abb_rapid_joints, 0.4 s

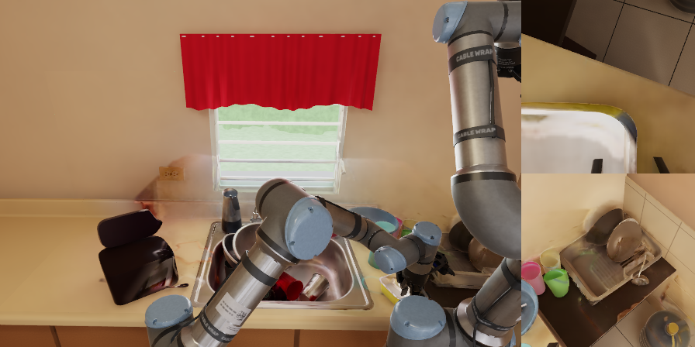R joints -95 -71 -57 -113 71 30, 289 -558 712, 43 -37 -82, -65 -76 0, 87. L joints -154 -131 -80 -50 100 6, 249 -409 42, 22 -7 -97, -92 -36 -18, 35. Camera -640 66 875, 92 2 -40, 2 -100 0
T_ROB_R: MoveAbsJ [-95.2,-70.7,-56.8,-113.0,70.8,29.6], vmax, fine, tool0;
T_ROB_R: g_MoveTo 87.1;
T_ROB_L: MoveAbsJ [-154.1,-131.1,-80.3,-49.6,99.6,5.7], vmax, fine, tool0;
T_ROB_L: g_MoveTo 34.5;

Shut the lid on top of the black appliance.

T_ROB_R: g_MoveTo 87.3;
T_ROB_L: MoveAbsJ [-153.3,-124.3,-81.6,-54.6,98.9,6.2], vmax, fine, tool0;
T_ROB_L: g_MoveTo 35.2;
